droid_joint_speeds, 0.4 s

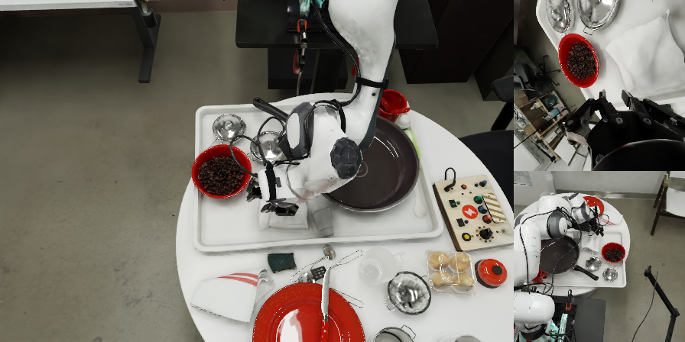R joints -2 65 -17 -78 -21 137 38, 661 -259 100, -13 -46 -88, 47 75 -46, 42. Camera 1022 -256 980, -46 0 -89, 1 100 -1

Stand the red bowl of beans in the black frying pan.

[0.03, 0.00, -0.07, -0.01, 0.07, -0.14, -0.03, 0.52]
